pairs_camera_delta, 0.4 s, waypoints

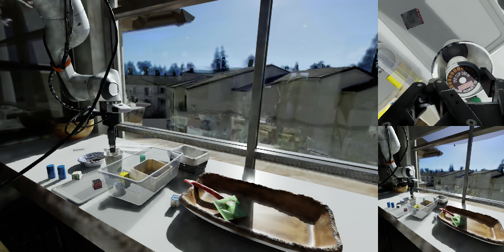R -347 104 846, -3 98 20, -34 -20 92, 49. Camera 435, 2 -97 -22

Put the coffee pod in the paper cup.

position x=+2 y=+6 z=+2 rotation rx=+1.0 ry=+0.4 rz=-0.2 grip=-41
